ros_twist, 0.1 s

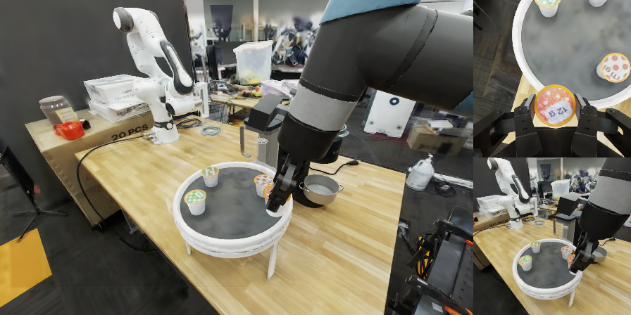R 445 379 294, 23 12 -97, 47 -88 0, 47. Camera 278 600 533, 68 -53 -51, -63 -78 -4

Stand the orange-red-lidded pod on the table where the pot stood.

twist: {linear: {x: -0.018, y: -0.013, z: -0.008}, angular: {x: 0.04, y: -0.01, z: 0.00}}
gripper: {position: 0.007}
